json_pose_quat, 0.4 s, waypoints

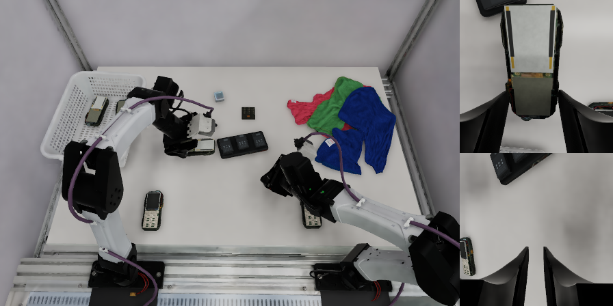R 253 -81 96, 69 35 -63, -9 -83 -55, 15. L 352 163 110, 5 -47 -88, -100 -1 -5, 55. Camera -171 11 964, 50 2 -86, 1 -100 -1
{"right": {"position": [0.253, -0.081, 0.096], "rotation": [0.254, -0.892, 0.149, -0.344], "gripper": 0.015}, "left": {"position": [0.352, 0.163, 0.110], "rotation": [0.156, 0.684, -0.687, 0.190], "gripper": 0.055}}

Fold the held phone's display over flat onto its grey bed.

{"right": {"position": [0.314, 0.027, 0.130], "rotation": [0.505, -0.748, 0.253, -0.347], "gripper": 0.000}, "left": {"position": [0.352, 0.164, 0.108], "rotation": [0.155, 0.686, -0.686, 0.189], "gripper": 0.040}}
